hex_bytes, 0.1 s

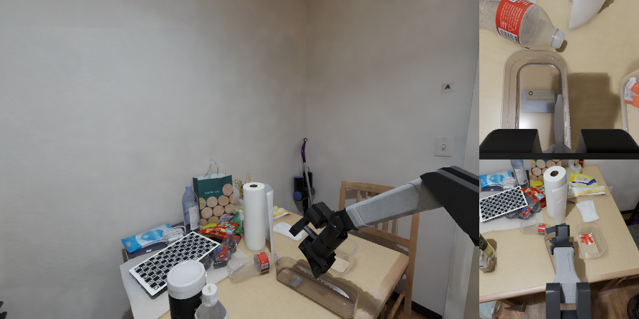R 235 475 562, -31 85 43, 72 -8 69, 8. Camera 525, -1 14 99, 100 4 0

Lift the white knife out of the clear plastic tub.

7D27F3834800800800FFF
